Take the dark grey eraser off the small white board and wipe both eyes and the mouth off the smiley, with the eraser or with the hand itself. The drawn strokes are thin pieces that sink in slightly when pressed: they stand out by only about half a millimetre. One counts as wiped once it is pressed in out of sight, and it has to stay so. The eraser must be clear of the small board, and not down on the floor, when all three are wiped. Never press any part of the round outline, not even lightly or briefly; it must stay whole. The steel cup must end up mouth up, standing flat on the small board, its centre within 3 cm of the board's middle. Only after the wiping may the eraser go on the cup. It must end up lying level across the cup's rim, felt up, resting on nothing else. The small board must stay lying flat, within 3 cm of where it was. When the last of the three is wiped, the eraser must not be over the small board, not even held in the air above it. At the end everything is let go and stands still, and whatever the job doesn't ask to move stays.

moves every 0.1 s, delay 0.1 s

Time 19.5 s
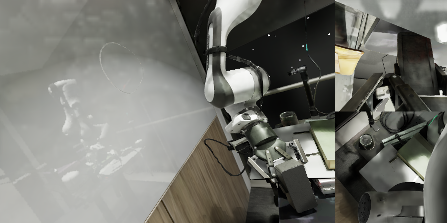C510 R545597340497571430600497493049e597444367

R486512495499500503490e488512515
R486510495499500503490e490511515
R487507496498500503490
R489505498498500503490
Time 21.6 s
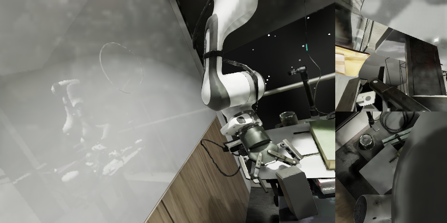C510 R540597345494573432600500491088e598445370

R533445569529514490500
R541459568532516487500
R544472567534518486500
R545483564534518485500
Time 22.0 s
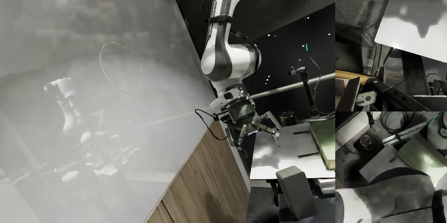C510 R545584367494589455598495478088e613436357

R545491561533518484500
R544496556531518484500
R543498552529518484500
R544500547528518484500
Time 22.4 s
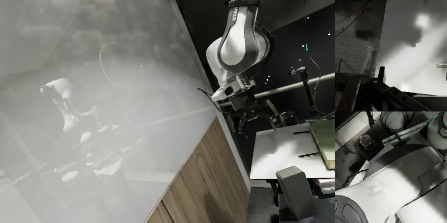C510 R555582386505599486591489461088e620433350

R545500545527517484500
R547500543526517484500
R549501541526517484500
R554502538526518484500
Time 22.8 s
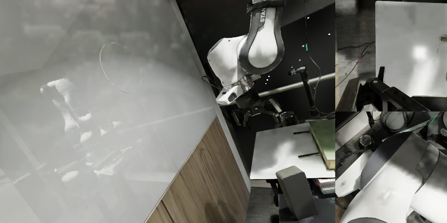C510 R567584401521597510583488445088e620433350

R557503537526519483500
R555504535525519484500
R552504534525518485500
R542505533522516487500
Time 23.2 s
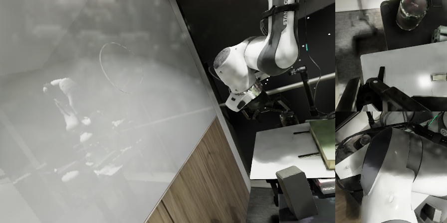C510 R583586411540587529571491430088e618434356

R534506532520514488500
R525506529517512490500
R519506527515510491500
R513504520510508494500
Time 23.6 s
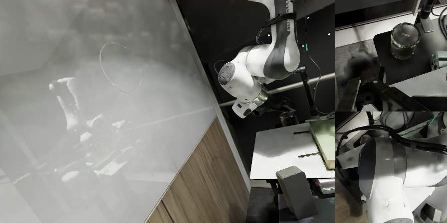C510 R593588418553576538561497421088e615437366

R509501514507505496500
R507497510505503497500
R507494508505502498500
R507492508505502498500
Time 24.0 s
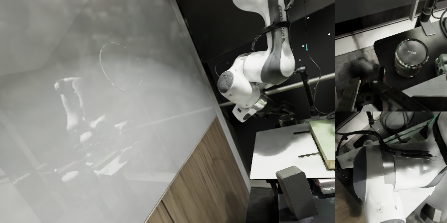C510 R594591421556574538558497419088e613440373

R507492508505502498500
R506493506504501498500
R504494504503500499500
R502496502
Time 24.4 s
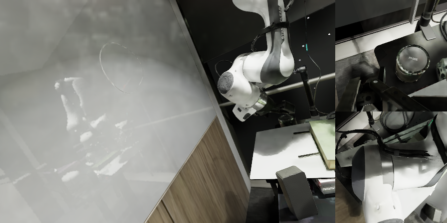C510 R595590422558572539557499418088e613440373

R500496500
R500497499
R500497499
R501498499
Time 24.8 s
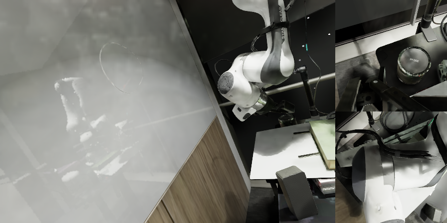C510 R595589423558571540557500418088e613439373

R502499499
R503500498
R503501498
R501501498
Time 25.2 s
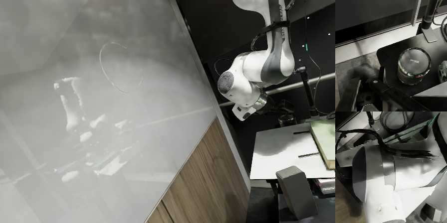C510 R595588423558571541557500418088e613439372

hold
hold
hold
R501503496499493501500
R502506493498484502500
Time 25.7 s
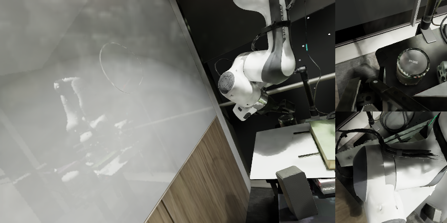C510 R596589423558570541557500418088e614439372

R505513493497476503500
R510518494496471504500
R515524501497477503500
R517528507497484503500
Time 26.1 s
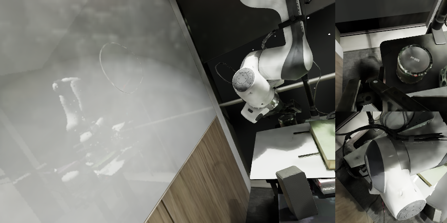C510 R597592422546572552575500434088e615438371

R515530512497492503500
R511532513496497503500
R507532511495500503500
R503530510496501503500
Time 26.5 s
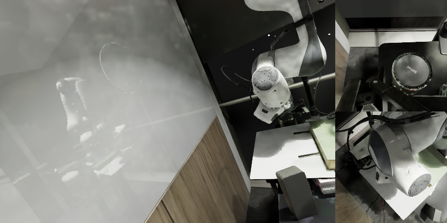C510 R603597425540572557582500443088e616440375

R498524507496501503500
R497518505497501502500
R496514503498501502500
R496511503
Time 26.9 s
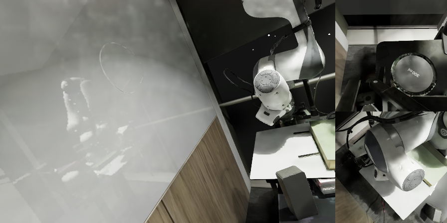C510 R604601427540573556582499442088e616442381

R497509503
R497509502
R498508502
R498507501
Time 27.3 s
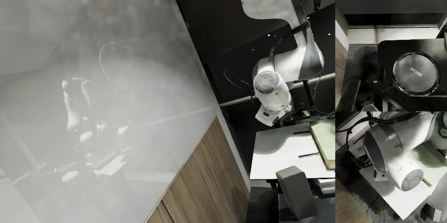C510 R604602427539574555582500442088e615443382

R498504500
R498502499
hold
R499498499
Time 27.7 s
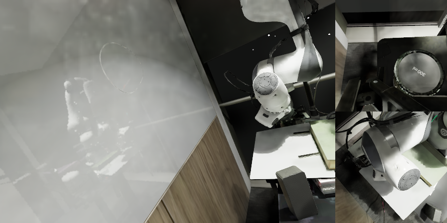C510 R603604428539574554581500442088e615444385

R499497500
R500497500
R501497500
R501497500
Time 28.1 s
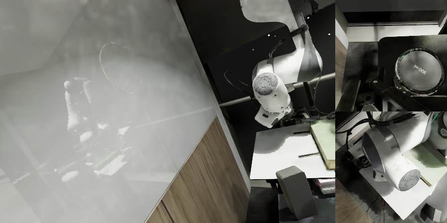C510 R603604427539575554581500442088e615444385

R501497500
R501497500
R501497500
R502498500
R502498500
R502499499
R502499499
hold
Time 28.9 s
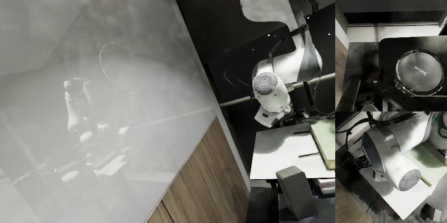C510 R603604428539574555581500442088e615444384

hold
hold
hold
hold
R500500500499500500460
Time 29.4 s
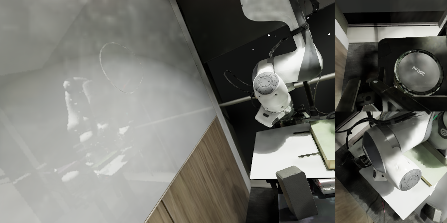C510 R603604427539574555581500442088e616444384

R500501500499500500460
R500501500499500500460
R500501500499500500460
R500501500499500500460
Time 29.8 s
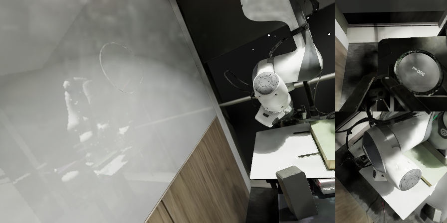C510 R603604428539574555581500442063e616444384

R500501500499500500460
R500484503498500500460
R500467505497501500460
R500453514493504501490
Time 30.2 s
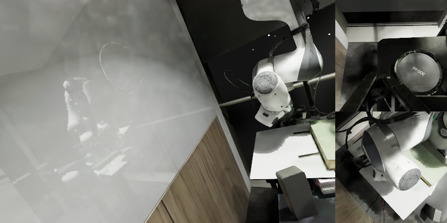C510 R603603428539575553581499442061e616443382

R501444521491505502490
R499449525488506504490
R498458526485506505490
R494473521481506507490
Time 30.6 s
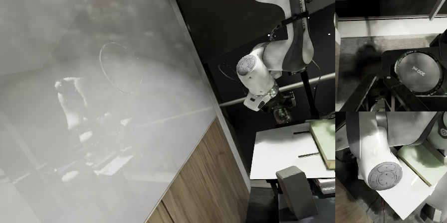C510 R603590433541581542577493437061e621437369

R488484517479506509490
R482494509477505512490
R477500503476504513490
R473504494475503515490
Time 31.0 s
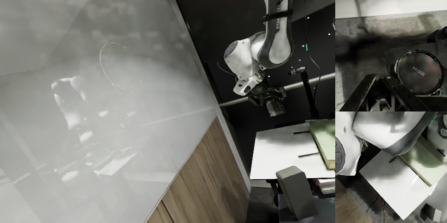C510 R601584437535591520573487433061e624435363

R469506488475502516490
R465508478474501518490
R463509470473500519490
R459508460471499520490
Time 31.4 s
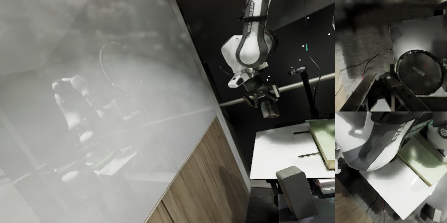C510 R592584433518598498574485434061e624435364

R455505454470498522490
R452503448469497525490
R450500444469496527490
R452499444470496529490
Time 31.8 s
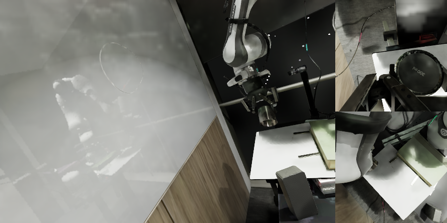C510 R581585420495596472578486439061e623436367

R454498446471497529490
R460501453474498528490
R464504460476499526490
R471512471481499521490
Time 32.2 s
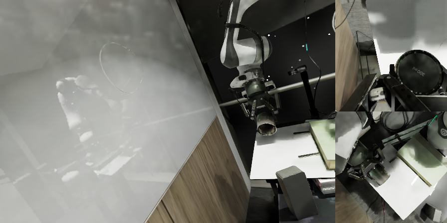C510 R571585405472582450582494444061e623437372

R476519480484500517490
R481521488488500511490
R483520492491500508490
R486517496493500505490
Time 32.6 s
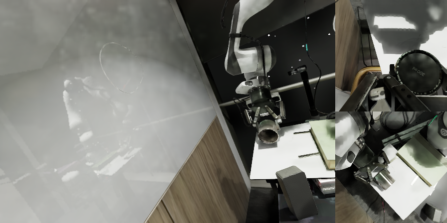C510 R567590399462571441583499444061e624442382

R487514498495500504490
R489511499496500503490
R490510499497501502490e506513521
R491507498497501502490e506511517
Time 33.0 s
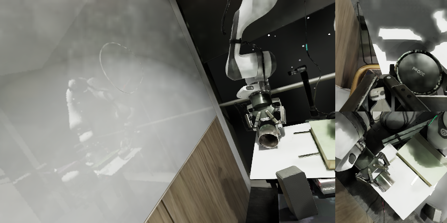C510 R566594399460569440583500445061e624445388

R492504497496500502490
R494503496496500502490
R494502496496499501490
R493502496497499501490
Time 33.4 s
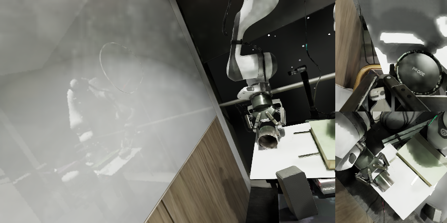C510 R566595400459569440582500443061e625446390

R493502496497498501490
R494501496497499501490
R496501497
R498500498
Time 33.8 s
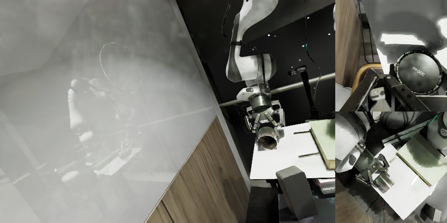C510 R564596399459568439583501444061e625447391

hold
hold
R501499499
R501499498
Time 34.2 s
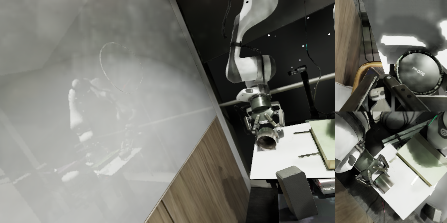C510 R564596399458567439583500444061e626447392

R501499499
hold
hold
hold
R501499500500500500527
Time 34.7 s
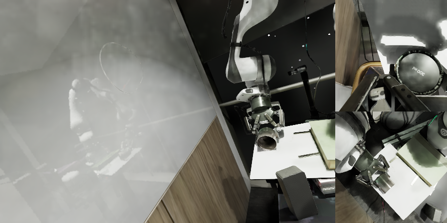C510 R564596399459567438583500444061e626448393

R501499500500500500527
R501498500507500495527
R501497501515500490521
R501497501525499484511
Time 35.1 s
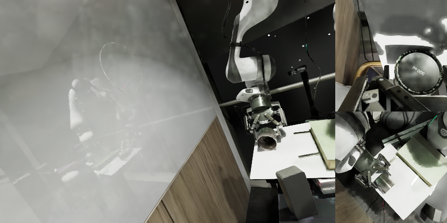C510 R564596399459568439583499444081e625447391

R502496498534499478500
R504495495538499476500
R507493495540499475500
R511492498536499478500
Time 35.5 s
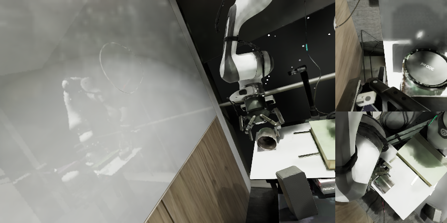C510 R561597399474587459583498444088e620441379

R512492501532499481500
R510494504526500486500
R508495505522501490500
R505496505518501493500
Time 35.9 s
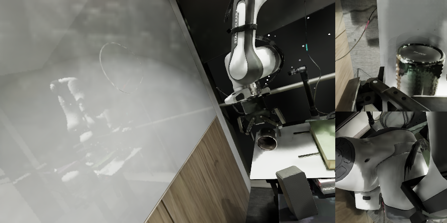C510 R563596398495599486584496446088e616437366

R503496504516501494500
R500496503516501495500
R498496501515501496500
R496495500516500495500
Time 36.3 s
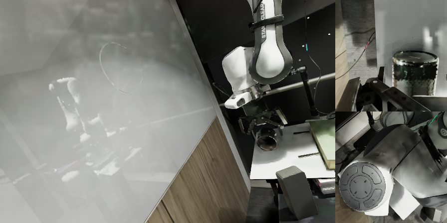C510 R565596399506600501583496445088e616436364

R494495498517500495500
R493495499520500491500
R492494500523500489500
R490495499527499486500
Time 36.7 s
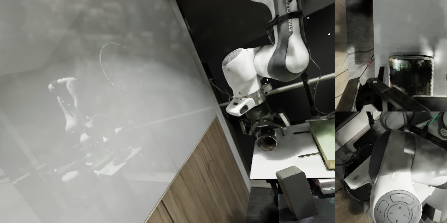C510 R567596400515597519583498444088e615436364

R488497497529499484500
R486500493528499484500
R485503491525499485500
R486507490521499487500
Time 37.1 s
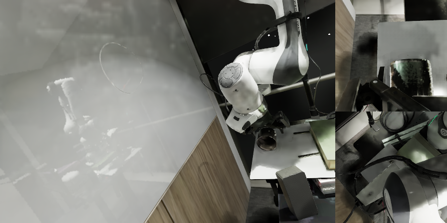C510 R568592402532582548583500444088e608438363

R488510490517499488500
R490513489513499490500
R491514489510499491500
R493513489505499495500
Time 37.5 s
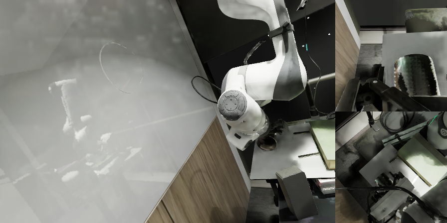C510 R566592402542565564583501444088e598444367

R494512489501499497500
R495510490
R496507491
R497506491
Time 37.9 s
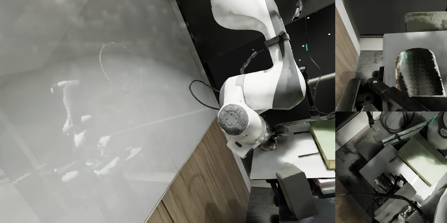C510 R565593402544561566583501444088e592447370

R497506491
R498506491
R498505493
R499504496
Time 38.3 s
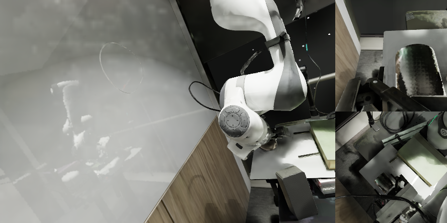C510 R565594401543561566584500445088e592448370

R500503498
R501502499
hold
hold
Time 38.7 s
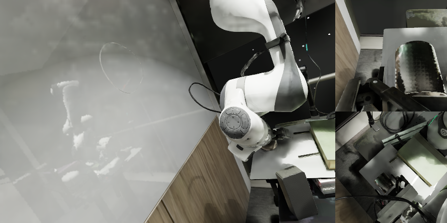C510 R564595400543561566584500445088e591448370

hold
hold
hold
hold
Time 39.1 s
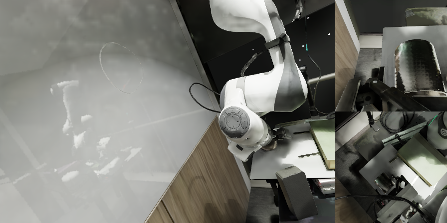C510 R564595400544562566583500445088e591448370

hold
hold
R500499500500500500460
R500499501500500500460
R500499501500500500460
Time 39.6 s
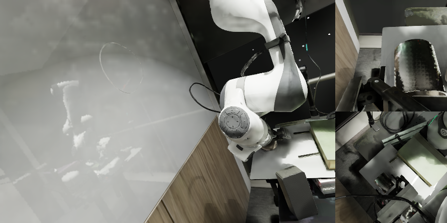C510 R564595400544562565583500444080e591448370

R500499501500500500460
R500499501500500500460
R500499501500500500460
R499487500495499501460
